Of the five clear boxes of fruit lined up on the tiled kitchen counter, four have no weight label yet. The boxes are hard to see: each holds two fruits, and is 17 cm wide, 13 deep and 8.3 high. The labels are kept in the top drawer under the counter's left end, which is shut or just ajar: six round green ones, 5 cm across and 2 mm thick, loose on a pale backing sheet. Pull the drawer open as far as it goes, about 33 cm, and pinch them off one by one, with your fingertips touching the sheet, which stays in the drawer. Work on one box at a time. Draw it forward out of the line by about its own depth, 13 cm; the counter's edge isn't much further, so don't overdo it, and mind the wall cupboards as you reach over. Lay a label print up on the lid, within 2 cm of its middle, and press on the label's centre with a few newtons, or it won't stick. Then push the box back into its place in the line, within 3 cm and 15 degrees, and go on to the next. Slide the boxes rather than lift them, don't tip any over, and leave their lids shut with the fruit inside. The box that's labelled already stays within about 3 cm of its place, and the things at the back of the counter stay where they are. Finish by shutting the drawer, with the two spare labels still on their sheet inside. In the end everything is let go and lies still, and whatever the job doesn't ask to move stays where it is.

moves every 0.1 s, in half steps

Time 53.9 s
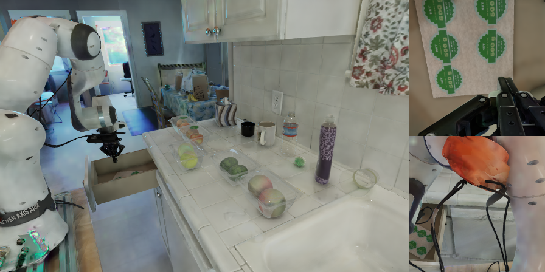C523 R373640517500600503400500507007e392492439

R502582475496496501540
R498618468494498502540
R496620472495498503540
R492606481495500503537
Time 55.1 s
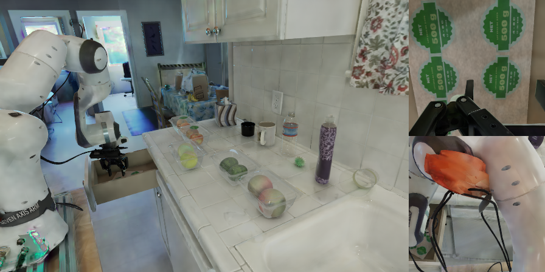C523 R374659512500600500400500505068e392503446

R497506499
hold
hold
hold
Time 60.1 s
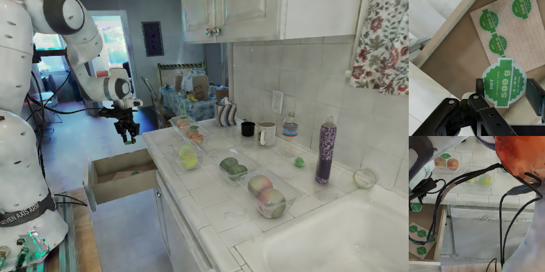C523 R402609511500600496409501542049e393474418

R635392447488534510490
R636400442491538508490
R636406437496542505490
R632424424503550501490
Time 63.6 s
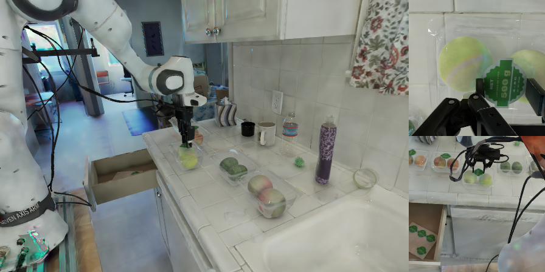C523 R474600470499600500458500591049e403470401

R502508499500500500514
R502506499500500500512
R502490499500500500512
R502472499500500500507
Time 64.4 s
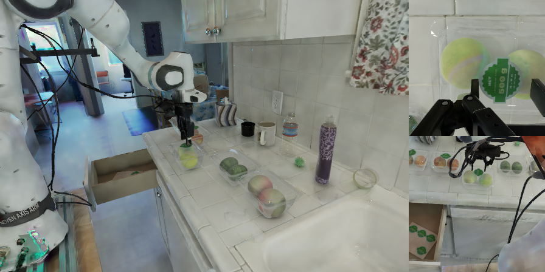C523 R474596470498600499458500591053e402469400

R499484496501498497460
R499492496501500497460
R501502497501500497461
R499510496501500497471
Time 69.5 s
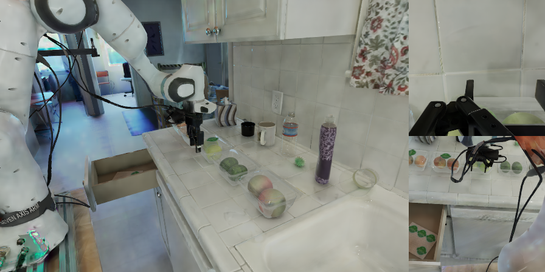C523 R482606474498600501461498592068e411476405

R494378476497496495500
R517390460501498490500
R537410447503498486500
R572444417507498478500
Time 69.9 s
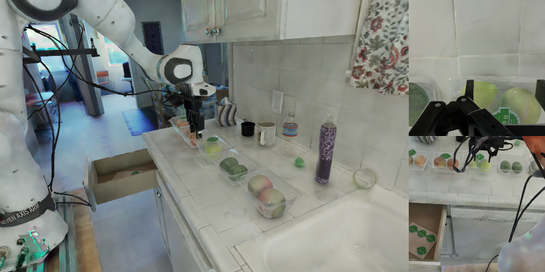C523 R486590470502600501460500592068e404470400

R596470392510496472500
R619486375513496465500
R627490369515496464500
R619490379513496465500
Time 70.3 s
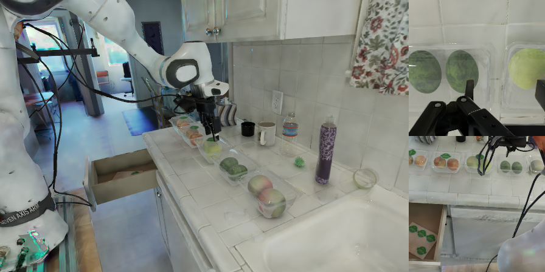C523 R504587452517598508460499591068e403468394

R608488391512496468500
R580488421510496472500
R558490446507496478500
R533494474505496485500
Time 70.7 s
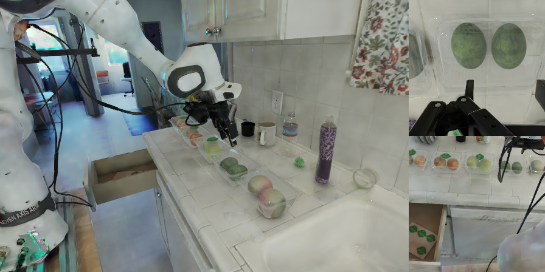C523 R517586439527595513459500591068e405468391

R516496492503496491500
R507498500502498492500
R506498501501498494500
R504500499
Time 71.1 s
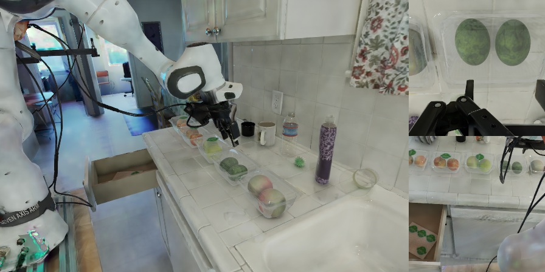C523 R518585438529595513458500591068e405468390

R504500499
hold
hold
hold
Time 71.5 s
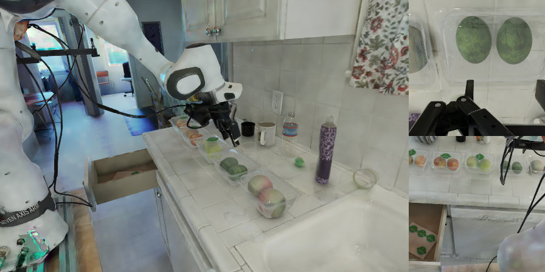C523 R518585438530594514458500591068e405468390

hold
hold
hold
hold
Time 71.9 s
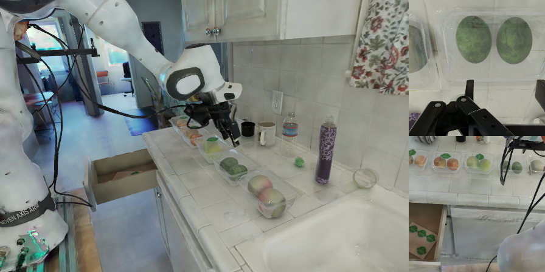C523 R518585438531594514458500591068e405468390

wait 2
R518504510
R539510520
R580522538
R618536557
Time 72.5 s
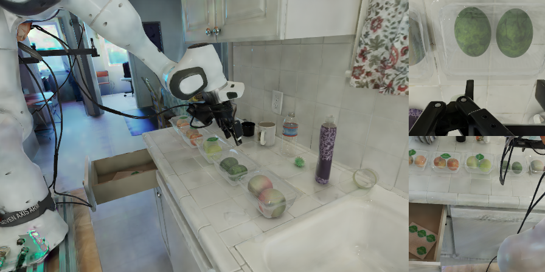C523 R521585440531594514458500591068e407469391

R633554561
R634568558
R609588546
R584600533
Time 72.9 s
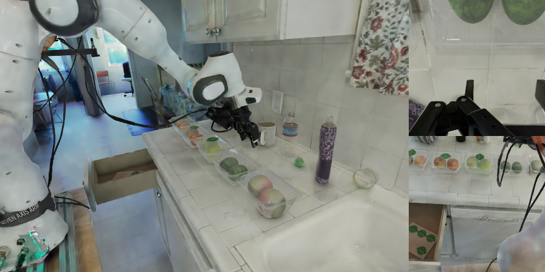C523 R537593448531594516457499590068e421480397

R555606519
R538606511
R521586503
R508568497
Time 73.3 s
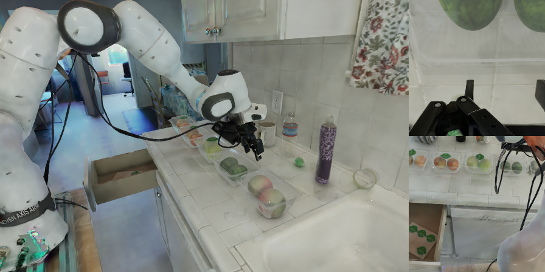C523 R541608450530594515457499590068e429488400

R495540492
R481520486
R468508480
R455502475496502501500
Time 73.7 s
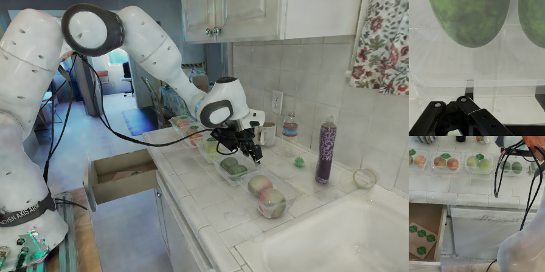C523 R539612449530594515457499590068e430489400

R433498463493502507500
R413494454492500513500
R397496448491500515500
R386498443489500519500
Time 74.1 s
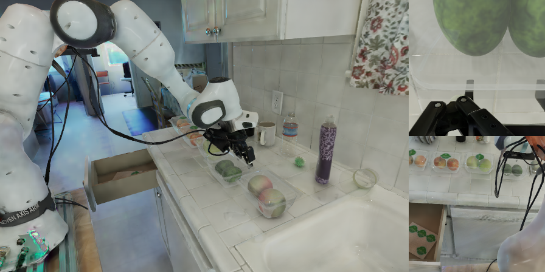C523 R530612445527595513457499590068e426485399

R380500440487502520500
R379498438488502522500
R384498440489502519500
R388496442489502519500
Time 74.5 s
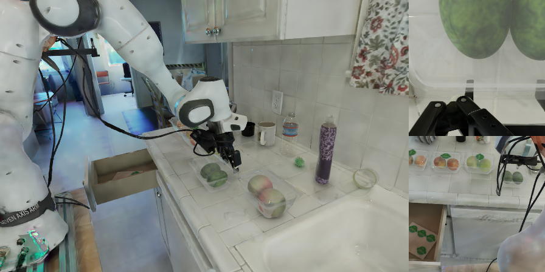C523 R516613439519598510457499590068e420479397

R407496449489502517500
R424494457490502514500
R449494469494502509500
R466494477494502506500
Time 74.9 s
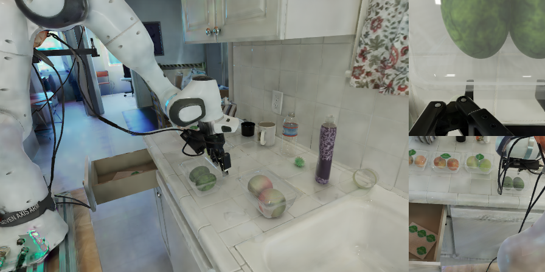C523 R507612435514599508457499590068e415475395

R490478488494502506500
R509462496496502505500
R516434499495502503500
R520410501
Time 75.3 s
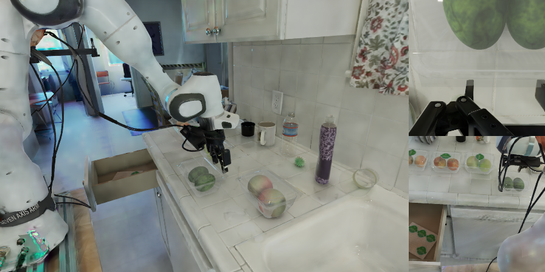C523 R508608435514599507457499590068e413473394

R504396499
R489392498
R456412510494498506500
R429434523492494510500
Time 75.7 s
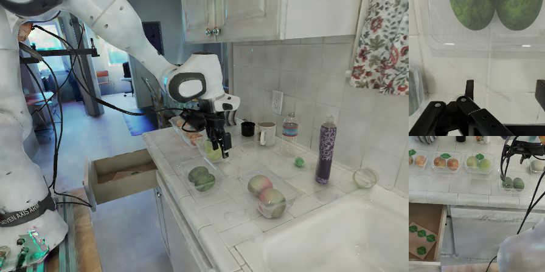C523 R508595436513599507457499590068e407469392

R386462546490488514500
R357482560488484515500
R341492575485484514500
R337496580485482514500
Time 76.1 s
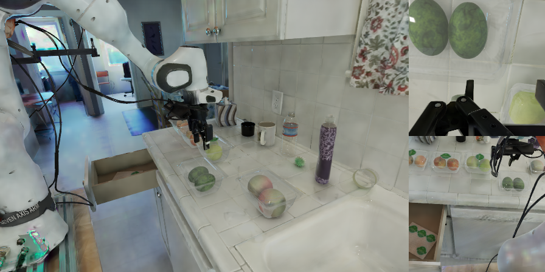C523 R491591446505600506449498586068e399466392

R346496586486478512500
R358496590485474510500
R371496599484470508500
R382498608484466505500
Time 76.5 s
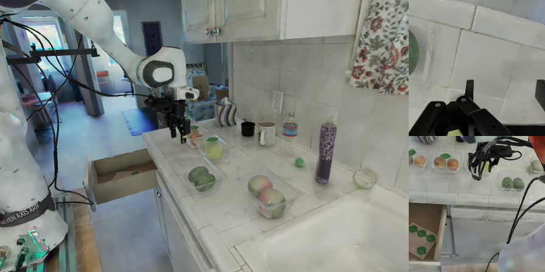C523 R465592465497600501435497576068e393465395

R390502613484464505500
R399506619485462503500
R396520611483464504500
R389532604483464504500
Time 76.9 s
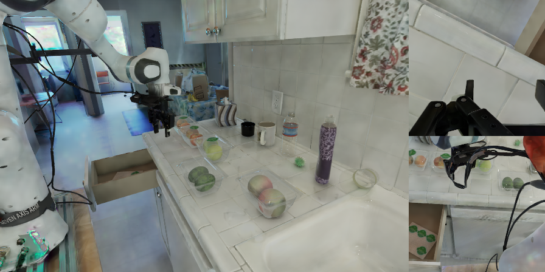C523 R447592481495600497422498562068e391465399

R378546584489466502500
R371554570494466499500
R365558550498468494500
R360562534502470492500
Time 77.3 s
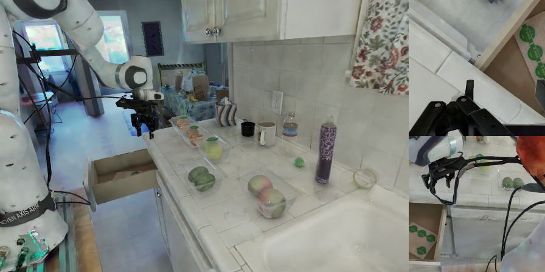C523 R422600494493600494410497544068e391468406

R354566519503472491500
R352566508506474491500
R351568502506474491500
R351570499506474491500
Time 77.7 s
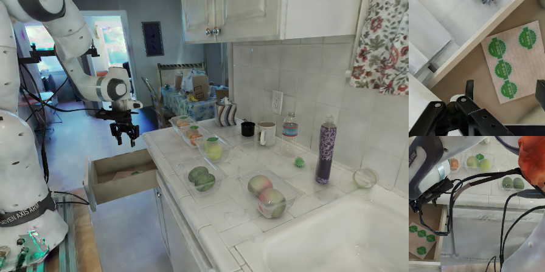C523 R398610496496600496404497529068e387468410

R355580501506472491500
R359590504509468492500
R387604507507470496500
R414614508505474497500
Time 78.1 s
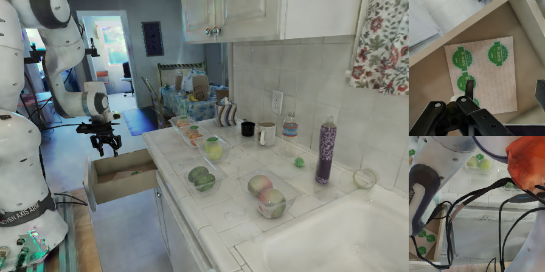C523 R376623494499600499401500512068e386472418

R456634510502474499500
R484650513502472499500
R499658517500480500500
R503662522500490500500
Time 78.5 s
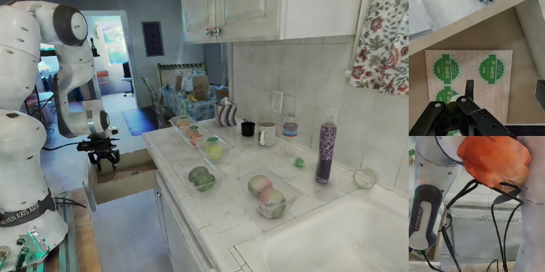C523 R373639493500600499400500500068e388481430

R499634524
R498606525
R496564524
R498534523
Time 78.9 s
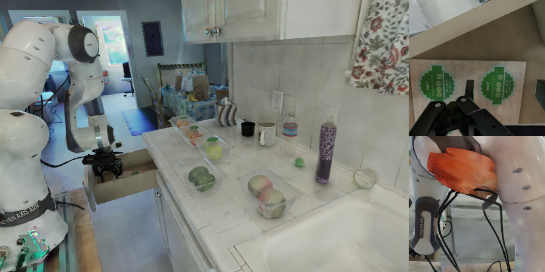C523 R373657493499600498400499498068e389494441

R500514522
R500504519
R500502514
R498504511
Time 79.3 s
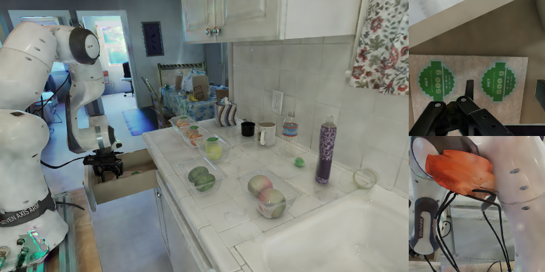C523 R373658495499600499400499498068e388495442

R498504508
R499506506
R499504503
hold
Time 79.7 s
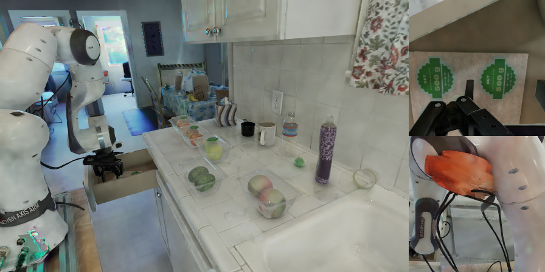C523 R372658496500600500400500498068e389496443

hold
hold
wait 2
R502512496500504500500
R502526496500508500500
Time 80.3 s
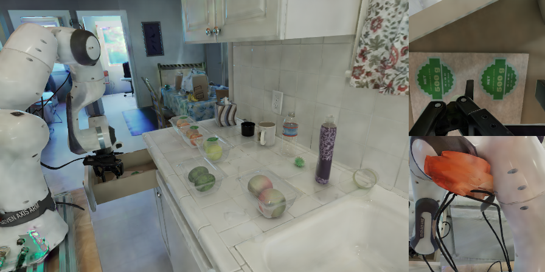C523 R373659496500600499400500499068e388497443

R501538497500506500500
R498544501
R496542505
R496536505
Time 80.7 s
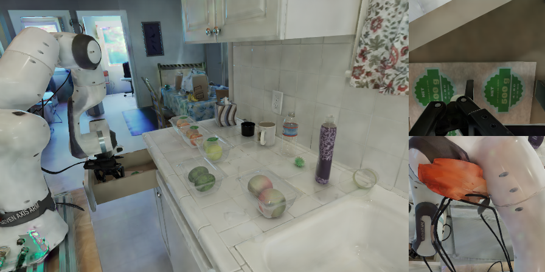C523 R373664495501600498400501501068e387500446

R497524507
R497514507
R497508507
R497504507
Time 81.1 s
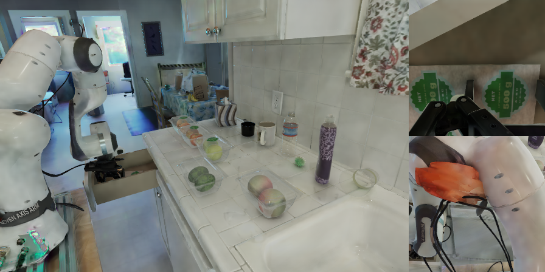C523 R373666495501600498400501501068e387502447

R497502507
R498502504
R498502501
hold
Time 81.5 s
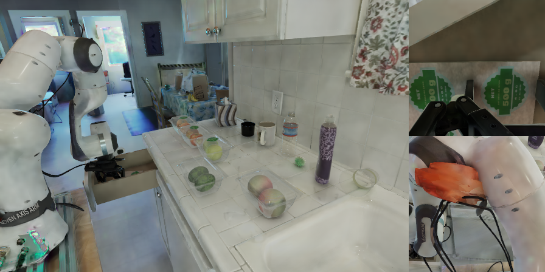C523 R373666496500600500400500501068e387502447

hold
hold
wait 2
R499502498500500500460
R499502498500500500460
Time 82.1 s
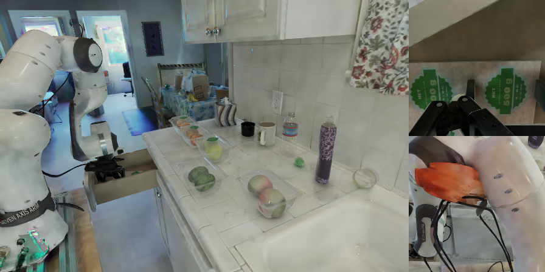C523 R374666496500600500400500502061e387502447

R496504498500500500460
R488506496498500501460
R486508493498500501460
R486508493498500501460
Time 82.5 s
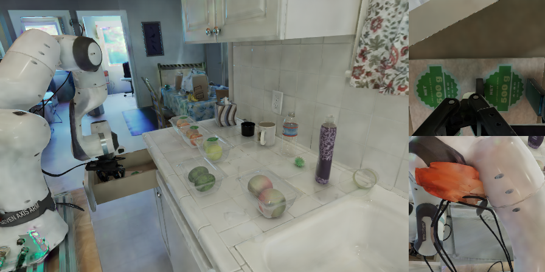C523 R374665496501600500400501502049e387502447

R486508493498500501460
R486508493
R486508493
R486508493
R486508493
R487490492
R487474492
R487440492
R488408493
R495358492498504501490
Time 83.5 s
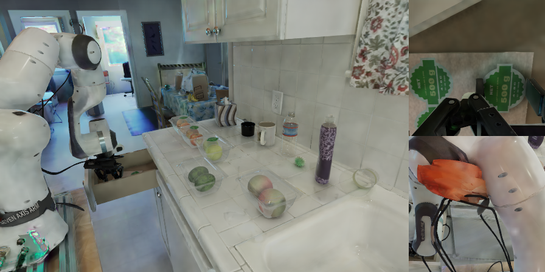C523 R372661498500600502400499501049e387498444

R505320485496510501490
R514304477494516499490
R517306467493520497490
R540322459493520497490
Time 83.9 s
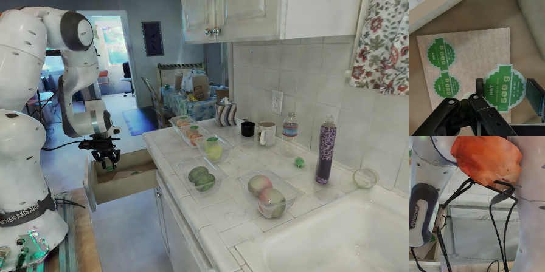C523 R372638501499600503401499511049e390483431

R560340456493520497490
R600360456490524499490
R630376458488530500490
R650392459488530503490
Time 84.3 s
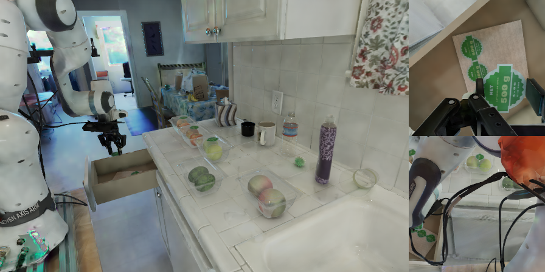C523 R384620500500600501403500523049e388473418

R653404464488528503490
R652410470487524506490
R648414475488524508490
R647418473489524509490
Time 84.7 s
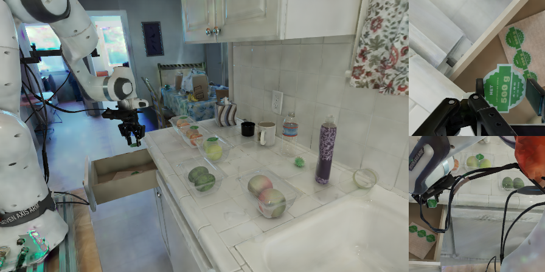C523 R410609497500600496408501539049e390469410

R645420470489526509490
R641424456492528510490
R639426445492530510490
R630434425497532507490
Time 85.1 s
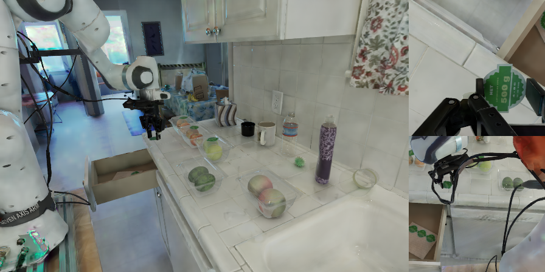C523 R435600492499600493415503553049e394469406

R623440410502532506490
R606450388505534504490
R592456370507534503490
R579464358508536502490
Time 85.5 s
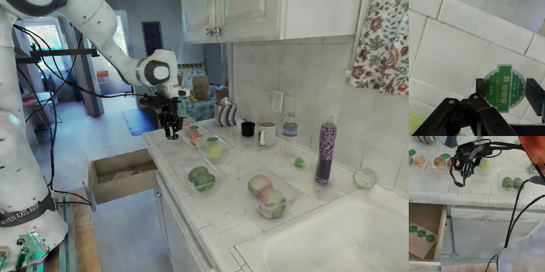C523 R460594476499600494429503570049e396467400

R571470349511538498490
R568476348511536498490
R566480349511532498490
R567484351508526502490
